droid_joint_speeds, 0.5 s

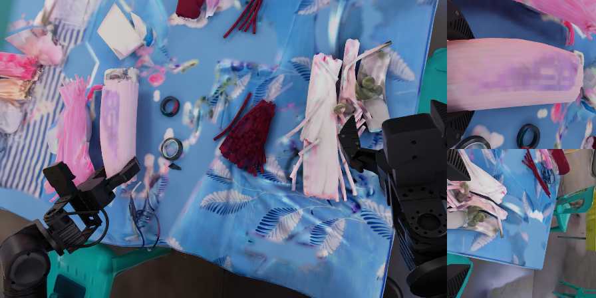R joints 3 -13 -9 -145 -33 82 -10, 484 -230 155, 80 14 -59, 16 -99 -1, 108. L joints 24 35 26 -127 68 60 32, 409 411 38, 64 13 -76, 21 -98 1, 85. Camera 302 -197 720, 19 41 -89, 7 -91 -40

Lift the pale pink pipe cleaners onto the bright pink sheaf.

[0.00, 0.00, 0.00, 0.00, 0.00, 0.00, 0.00, 0.00, 0.03, 0.01, -0.05, 0.06, -0.10, -0.09, -0.09, 0.54]
